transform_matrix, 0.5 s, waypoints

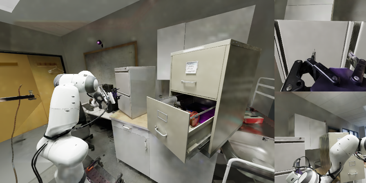R 689 262 388, 92 -31 24, 22 -9 -97, 83. Camera -86 -495 639, 81 54 -24, 54 -84 -5
matrix: -0.326 0.221 0.919 0.689 -0.945 -0.090 -0.313 0.262 0.014 -0.971 0.238 0.388; gripper: 0.083

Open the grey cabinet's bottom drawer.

matrix: -0.343 0.246 0.907 0.699 -0.939 -0.087 -0.332 0.274 -0.002 -0.965 0.261 0.361
